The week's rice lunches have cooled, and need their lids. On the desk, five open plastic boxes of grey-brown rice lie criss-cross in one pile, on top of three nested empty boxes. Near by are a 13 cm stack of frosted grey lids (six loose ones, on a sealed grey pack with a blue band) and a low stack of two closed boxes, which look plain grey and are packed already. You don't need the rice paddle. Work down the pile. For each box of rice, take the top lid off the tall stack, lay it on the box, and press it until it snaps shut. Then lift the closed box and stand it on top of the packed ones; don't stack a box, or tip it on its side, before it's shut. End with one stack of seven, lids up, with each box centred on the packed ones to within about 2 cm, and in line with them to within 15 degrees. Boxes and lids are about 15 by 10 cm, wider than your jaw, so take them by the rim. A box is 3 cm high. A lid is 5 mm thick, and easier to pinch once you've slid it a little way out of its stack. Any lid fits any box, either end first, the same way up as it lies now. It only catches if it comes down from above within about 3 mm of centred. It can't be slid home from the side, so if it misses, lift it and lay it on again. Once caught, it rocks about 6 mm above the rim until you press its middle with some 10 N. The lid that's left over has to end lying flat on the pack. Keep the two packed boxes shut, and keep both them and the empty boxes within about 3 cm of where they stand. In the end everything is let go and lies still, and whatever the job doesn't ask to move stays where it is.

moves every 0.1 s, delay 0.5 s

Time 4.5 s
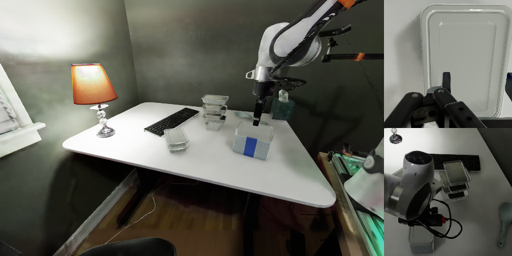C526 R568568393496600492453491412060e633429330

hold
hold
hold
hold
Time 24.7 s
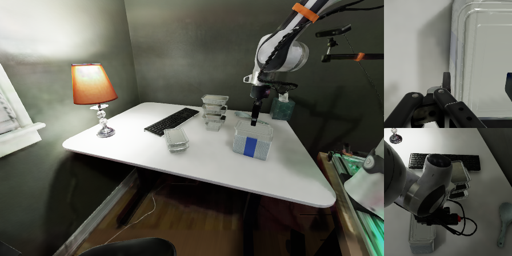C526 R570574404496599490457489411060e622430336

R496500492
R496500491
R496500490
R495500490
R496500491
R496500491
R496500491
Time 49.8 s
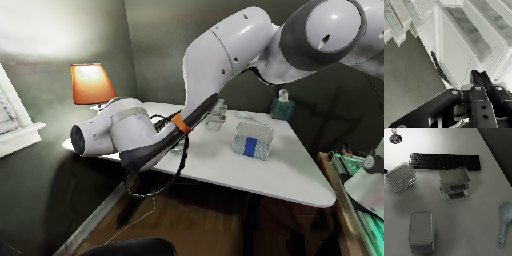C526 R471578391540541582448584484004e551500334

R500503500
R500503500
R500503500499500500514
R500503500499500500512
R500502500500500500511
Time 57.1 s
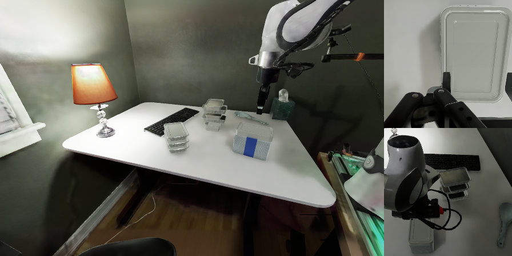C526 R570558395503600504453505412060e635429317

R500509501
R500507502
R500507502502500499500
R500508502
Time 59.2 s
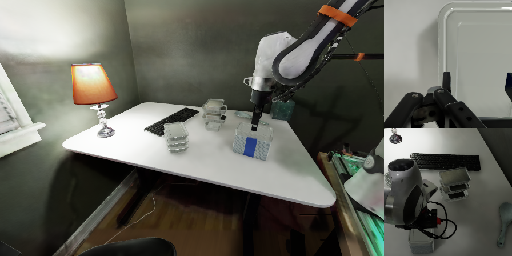C526 R569574396505599509453510412060e624429328

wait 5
R500498499
R499494498
R495494491
R492495485
R492497483
R496498490
R497498493
R496499493
R495499491
R496499493
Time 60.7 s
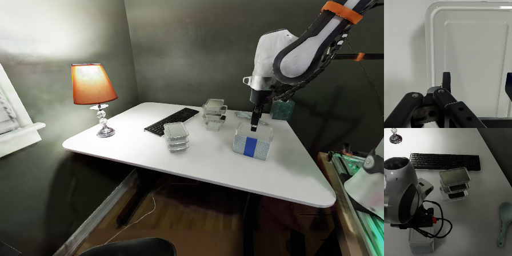C526 R567573392505599509453510412060e625429326

R499502496
R499504499
R499505500
R500502501
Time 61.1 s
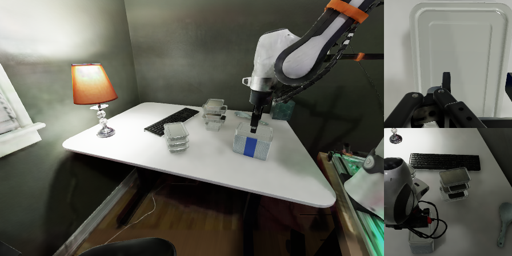C526 R565573389505599509453510412060e625429325

hold
R500498501
R500498501
R500498501
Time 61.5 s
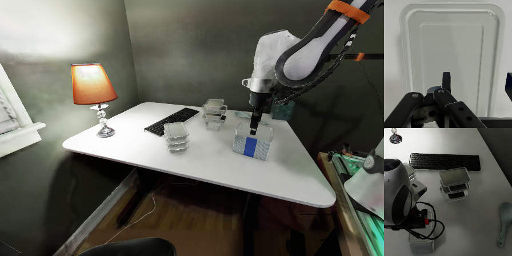C526 R565575388505600508453510412060e624429326

hold
hold
hold
R501500502
R502500505501499499500
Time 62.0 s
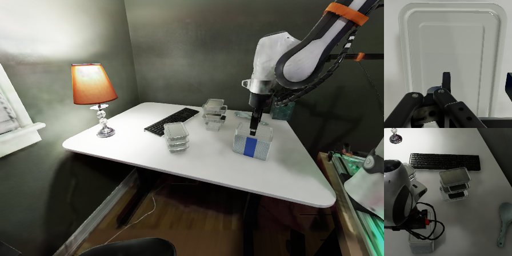C526 R565575388505600509453510412060e624429326

R504500509
R505500511
R506501511
R505501511
R503501506
R500501503
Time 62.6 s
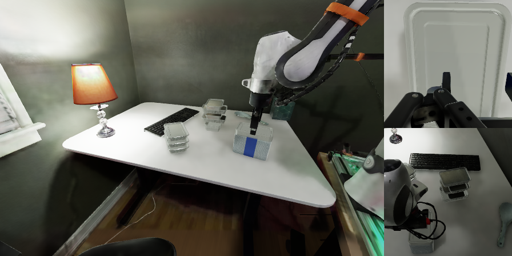C526 R566574390506599510454511412060e624429327

R499497499
R498493498
R499480498494500503500
R499471498489500506500
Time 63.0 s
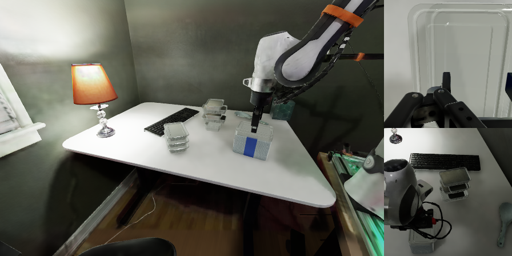C526 R568574394506599510454511412060e624429327

R500467500485500509500
R501470500484500509500
R502475501483500509500
R502476503483499509500
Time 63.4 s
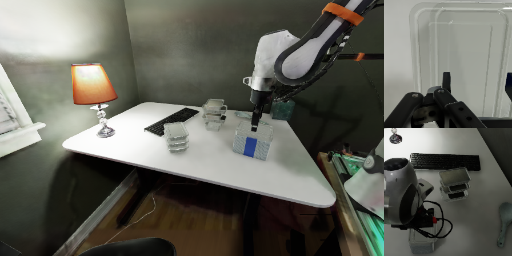C526 R568571394505600508453509412060e627429326

R502479502484499509490
R502482503484500509490
R502484504484500509484
R502484505484500509492
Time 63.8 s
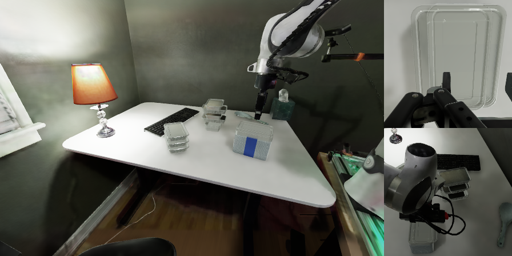C526 R569559394493599486453484413060e633428323

R503486505484500509486
R503487504484499509493
R503488505484499509486
R502489505484500509492
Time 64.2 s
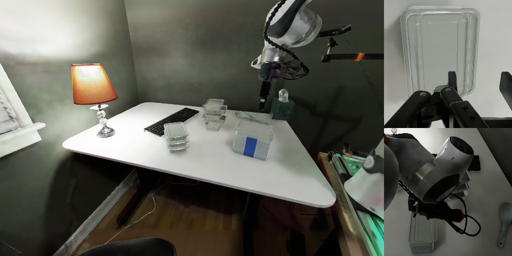C526 R571550395481591464457459420049e633429328

R502491505484500509492
R502492504484500509500
R500494504484500509488
R500495504484500509488
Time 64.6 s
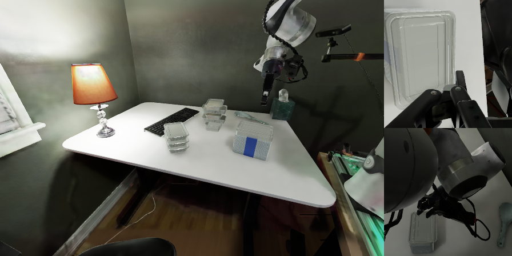C526 R573545396471577444464437432035e628430337

R500498503491500506490
R499500503498500502500
R497498500
R498499499
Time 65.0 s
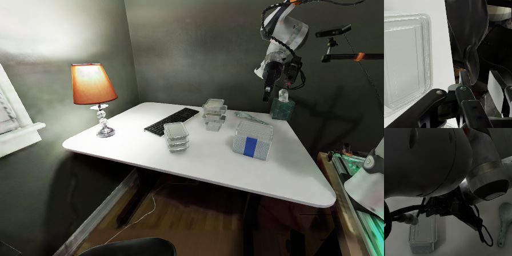C526 R574541397462558428473419449025e621434349

R499503500
R499503501
hold
hold
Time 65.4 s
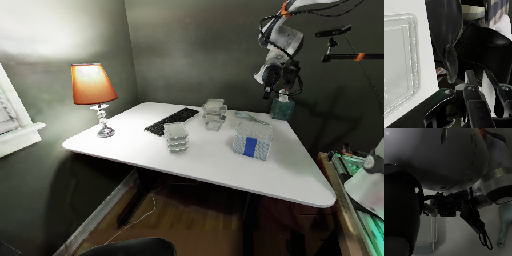C526 R574540397460550424477414455014e618437355

hold
hold
hold
R504510510494500503500
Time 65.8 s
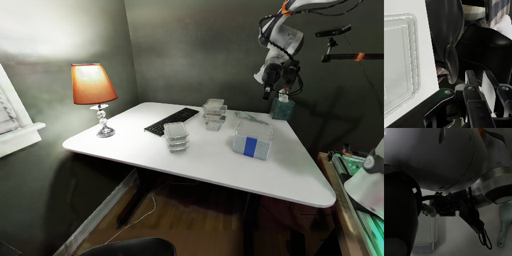C526 R574541397460550424477414455014e617438357

R507520519489500506500
R509524522488500507500
R505524519490500505500
R502520516492499504500
R504527517490499505500
R504521511493500504500
R503518510494500504500
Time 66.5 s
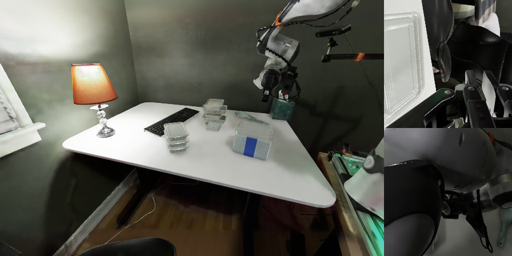C526 R577549403456538419482407467014e614445367

R501518511493500504500
R502530514490499505500
R503526510492500504500
R499514504494499504500
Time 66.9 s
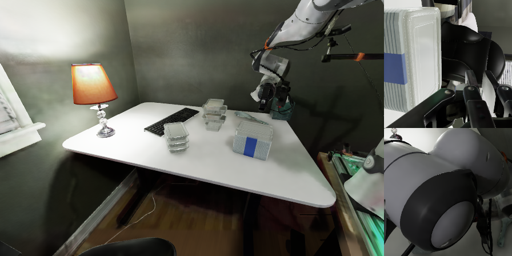C526 R578559408454524415488403479014e611461382

R495507500493499504500
R495517498491500504500
R499519499492501504500
R500505502497500502500
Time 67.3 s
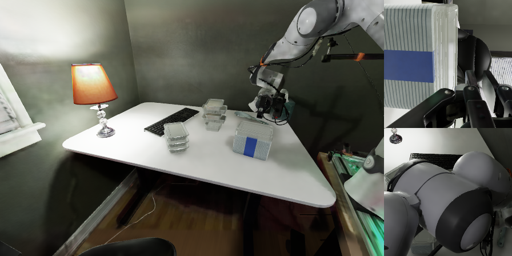C526 R579570412453512413494401489014e612475392

R498497499
R496497494
R496500491
R497501492
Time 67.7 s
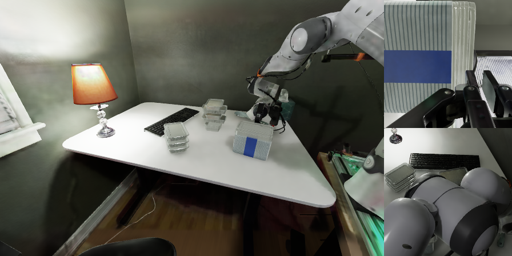C526 R577575411452500412500400500014e613485397

R497499493
R497499492
R498500494
R500500497
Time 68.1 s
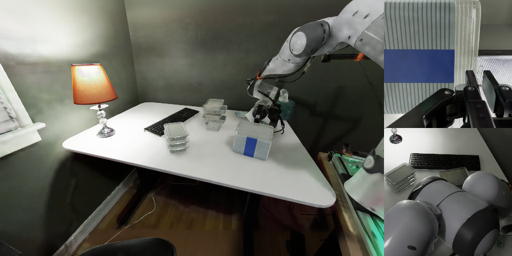C526 R576575410453499412501400500014e613486397

hold
hold
hold
hold
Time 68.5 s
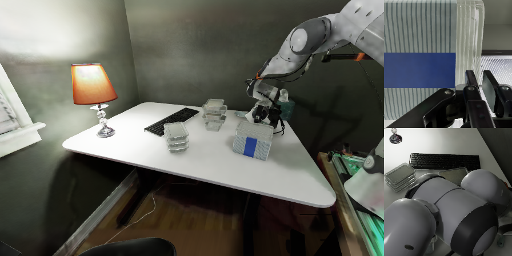C526 R574575407453500412501400500014e613485397

hold
R500500500500500500486
R500500500500500500486
R500500499500500500488
hold
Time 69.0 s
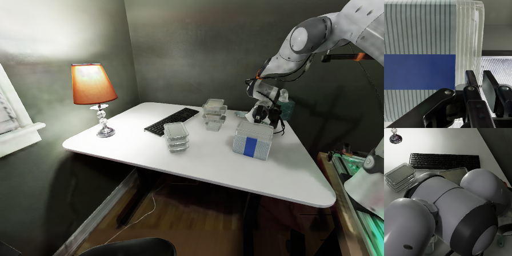C526 R575574407453500412501400500014e613484396

R499493500501503499500
R498486502502506499500
R492478508504513497500
R487477512505517496499
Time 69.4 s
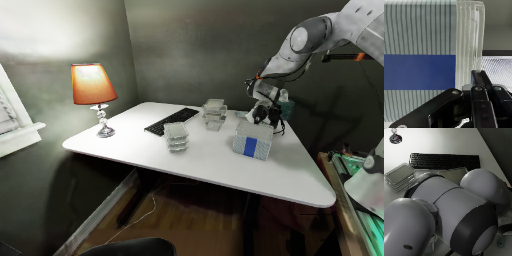C526 R575574407453500412501400500001e613483396

R482476516505519496499
R479476518504519496499
R476477523504519495499
R475477523504519494499
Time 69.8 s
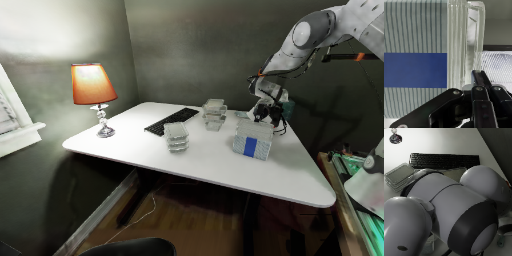C526 R574570409446504416499400497002e614477393

R474476525504519494499
R474476525503519494499
R474478526503519494499
R474478527503519494499
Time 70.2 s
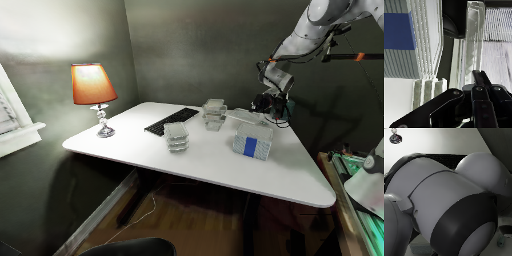C526 R566560417425513435490401491002e616461385

R473478527502519494499
R473478526501518494499
R474480526501519493499
R475480527501519493499
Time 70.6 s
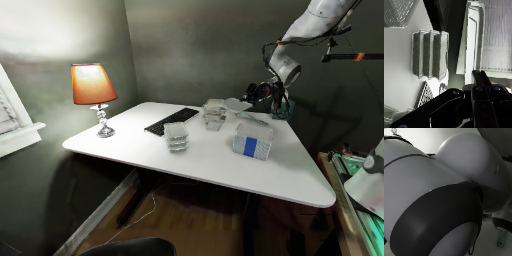C526 R556550428412524458479403489002e617449373

R476480525500519493499
R477482524500518494499
R482487519500516495499
R488491513499512496499
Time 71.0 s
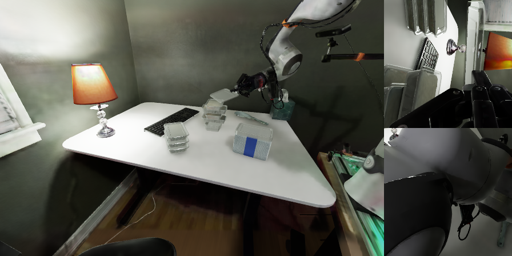C526 R545541440407533483467406494002e618440361

R493494509499508497499
R494495508499507498499
R494495507499506499499
R496497503500503499499
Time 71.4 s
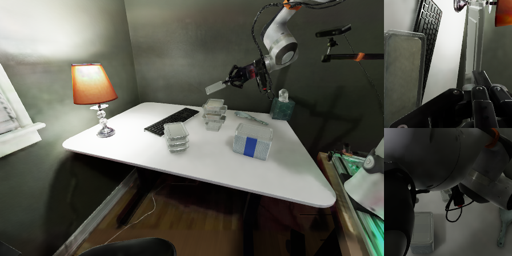C526 R536534450410542507458409502002e618436352

R497497504500505499499
R496497506499508498499
R493496505499510497499
R494495504499510496499
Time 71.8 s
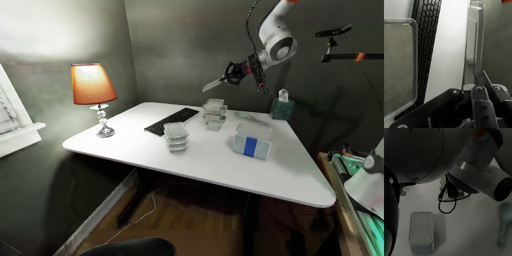C526 R534532453413546516455411508002e618434349

R498497503499506498499
hold
hold
hold
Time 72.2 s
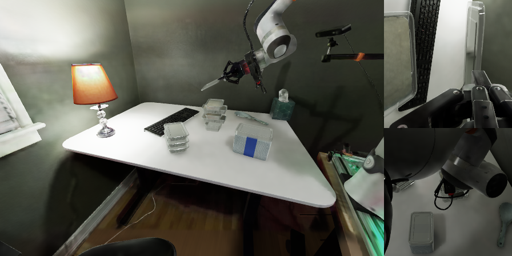C526 R533531454416549524453413512002e617434347

hold
hold
hold
hold
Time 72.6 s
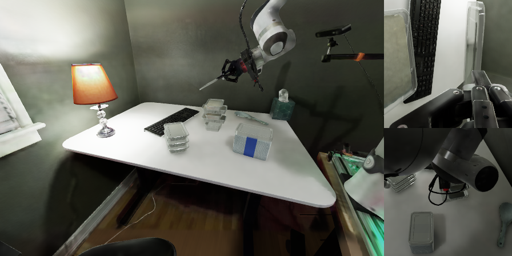C526 R533530455418551528452414516002e617433345

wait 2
R507512501502499505499
R515524501504498511499
R521534501505498515499
R519532501505498515499
R508518500503499509499
R506519500503499508499
R506521500504499510499
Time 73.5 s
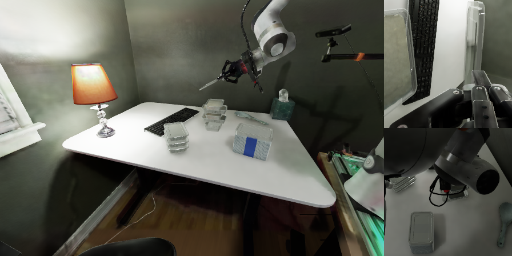C526 R535535455415544527458410513002e617435349

R508529500504499513499
R508529501504499512499
R501518501503499508499
R498515501502499504499
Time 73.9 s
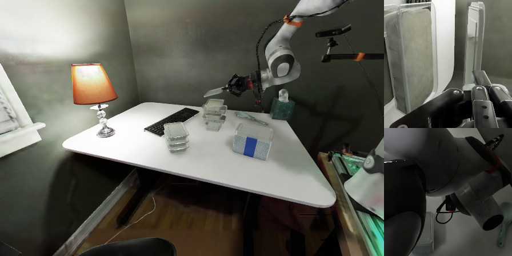C526 R540545455408529527472404508002e615440360

R499513501
R500511502
R500505501
hold
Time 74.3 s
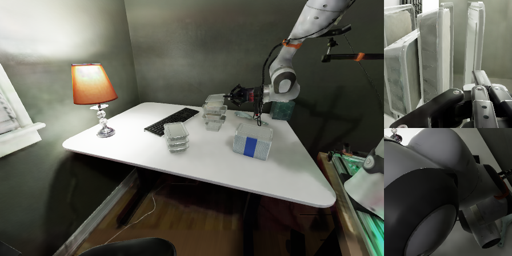C526 R542556455404512526488401503002e613447370

R500498500500500500514
R500497501500500500506
R506497499500500500505
R512501497500500499495
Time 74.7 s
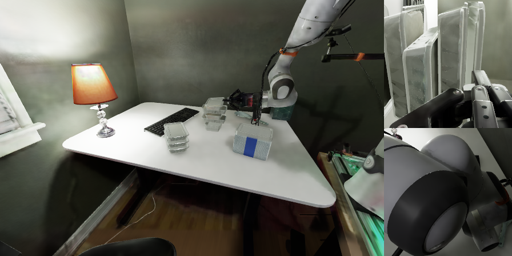C526 R542561455404511525489401503002e612451374

R512493496499500495500
R508484496498500490500
R496479499496500485500
R488481500495500483500
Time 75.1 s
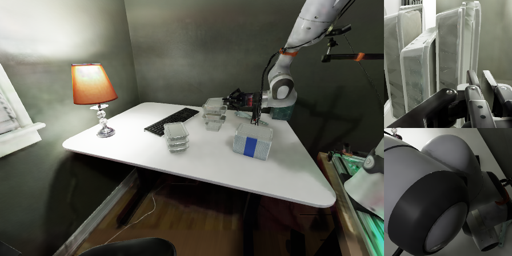C526 R542560455404511525489401503007e612450373

R480490503495500482493
R477494506495500482493
R475501507495500482495
R476506507495500482500
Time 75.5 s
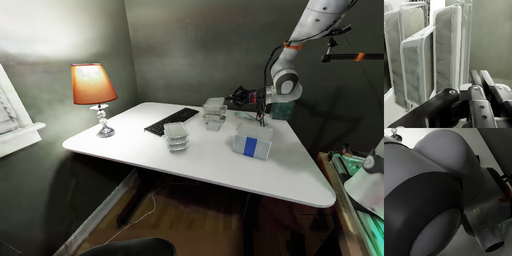C526 R546555455406523525478403505007e614445367

R481512505495501483500
R486515505496500485500
R491514503497500489500
R496511503498500495500
